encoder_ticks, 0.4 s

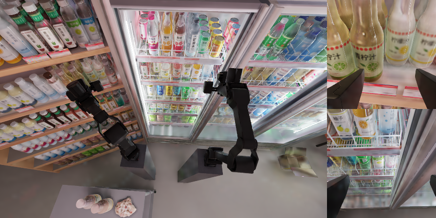R joints 0 70 74 -45 -1 1, 351 -228 418, 75 1 -66, 0 -100 -2, 85. L joints 50 87 57 8 18 5, 342 550 365, 81 48 -34, 52 -86 2, 53. Camera -164 39 1012, 50 3 -86, 7 -100 0
2043,2848,2889,1536,2039,2056,85,2614,3036,2702,2144,2255,2106,53

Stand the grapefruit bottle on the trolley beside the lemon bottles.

2043,2848,2889,1536,2039,2056,85,2482,3052,2776,2092,2324,2134,54
